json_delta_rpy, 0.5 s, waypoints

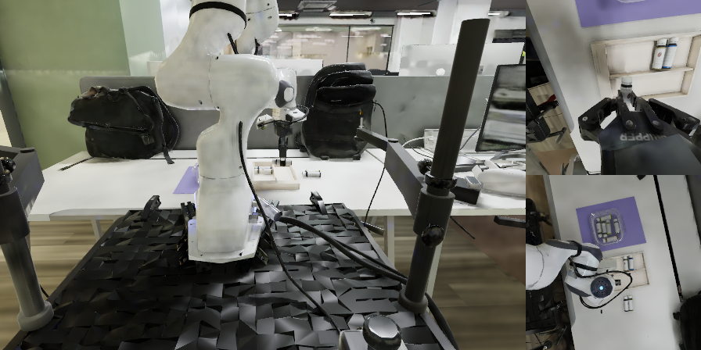R 456 -193 92, 2 0 -100, 99 -14 2, 23. Camera -641 -68 443, 94 -4 -35, -4 -100 0

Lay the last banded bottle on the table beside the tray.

{"arm": {"position": {"x": 9.1, "y": -88.8, "z": -21.7}, "rotation": {"roll": -0.4, "pitch": 1.0, "yaw": 0.4}, "grip": 0.00}}
